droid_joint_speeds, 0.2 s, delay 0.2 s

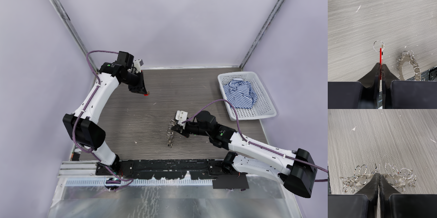R joints 51 57 33 1 -19 -13, 165 -15 170, 28 89 -36, 96 -26 8, 2. L joints -17 99 102 -63 17 -17, 352 131 231, 36 -43 -83, -17 -90 39, 3. Camera -112 15 856, 49 2 -87, 0 -100 -3

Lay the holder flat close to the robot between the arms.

[-0.02, 0.03, -0.02, -0.02, 0.03, -0.05, 1.00, 0.00, 0.00, 0.00, 0.00, 0.00, 0.00, 1.00]
